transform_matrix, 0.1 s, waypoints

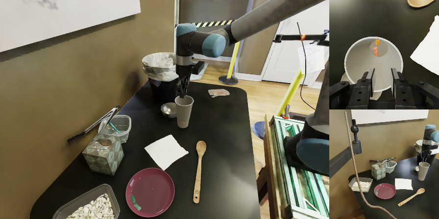R 537 -87 225, 0 0 -100, 8 100 0, 21. Camera 346 562 637, 33 -73 -60, -92 -39 -3
matrix: -0.997 0.078 -0.002 0.537 0.078 0.997 0.000 -0.087 0.002 0.000 -1.000 0.225; gripper: 0.021

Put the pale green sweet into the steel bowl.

matrix: -0.986 0.166 -0.004 0.539 0.166 0.986 0.001 -0.062 0.004 0.000 -1.000 0.245
